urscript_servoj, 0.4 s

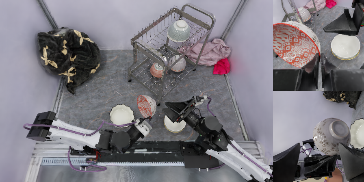R joints 51 9 15 -1 7 88, 138 -108 272, 71 70 11, 10 6 -99, 77. L joints -98 66 34 28 -54 10, 94 -27 237, 72 -69 -4, -68 -70 -21, 3. Camera -170 9 954, 50 3 -87, 1 -100 -3
servoj([0.8874, 0.1497, 0.2665, -0.0131, 0.1206, 1.5411]) # right
rq_move(32) # right
servoj([-1.7123, 1.1537, 0.6003, 0.4882, -0.9498, 0.1729]) # left
rq_move(246) # left

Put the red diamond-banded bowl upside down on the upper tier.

servoj([0.8877, 0.1898, 0.2903, -0.0301, 0.1290, 1.5372]) # right
rq_move(29) # right
servoj([-1.8271, 1.1964, 0.5443, 0.9138, -1.0783, 0.2635]) # left
rq_move(255) # left
